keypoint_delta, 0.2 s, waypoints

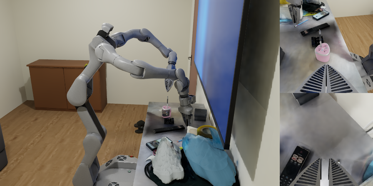R 347 819 1581, 22 97 12, 67 -5 -74, 19. L 237 708 2005, -18 74 -64, -96 0 27, 0. Base. Camera 887, 0 34 94, 100 0 0

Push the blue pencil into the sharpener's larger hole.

R496509470480504493484506484 L500500500495500501504500499 B500500500
